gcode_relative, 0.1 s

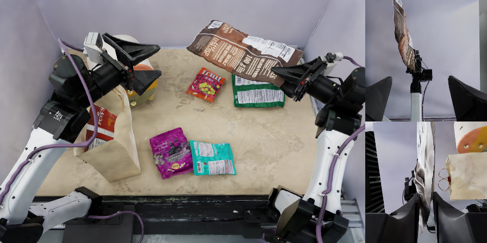R 279 -242 421, 69 72 -2, -7 4 -100, 18. L 267 70 482, 70 -71 0, -3 -3 100, 84. Camera -171 0 972, 48 0 -87, -1 -100 0

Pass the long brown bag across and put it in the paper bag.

T1 G91 G1 X-1.3 Y1.4 Z2.9 A0.1 B-0.2 C0.6 S12.1
T2 G91 G1 X0.1 Y0.3 Z-0.2 A0.1 B-0.1 C-0.1 S83.9
